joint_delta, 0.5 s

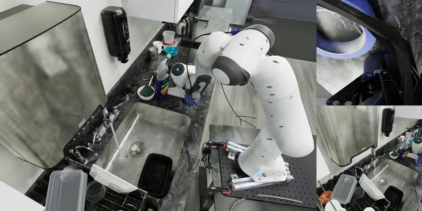R joints -4 36 -44 -126 -39 166 101, 379 -488 50, -14 -57 -81, 97 -24 0, 15. Camera 422 471 867, 9 -68 -73, -99 -14 0

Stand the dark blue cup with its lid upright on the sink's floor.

R517441487488493458477485
